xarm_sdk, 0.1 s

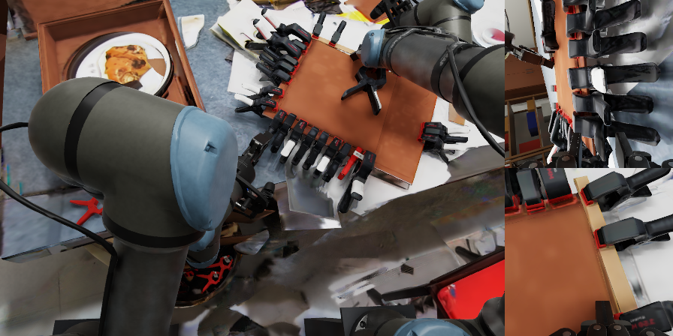R 736 -352 63, 31 43 -85, 74 -66 -7, 0. L 462 -77 74, 78 -52 -34, -21 29 -93, 32. Camera 82 -17 768, 41 -3 -91, -4 -100 2
right.set_servo_cartesian([736.4, -352.3, 63.1, -175.4, -31.9, 45.8])
right.set_gripper_position(0)
left.set_servo_cartesian([462.0, -77.4, 73.6, -109.9, 7.0, -126.0])
left.set_gripper_position(314)

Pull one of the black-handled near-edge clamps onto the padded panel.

right.set_servo_cartesian([734.4, -352.5, 58.1, -174.9, -31.5, 45.5])
left.set_servo_cartesian([471.5, -83.3, 69.4, -110.0, 7.0, -125.9])
left.set_gripper_position(0)
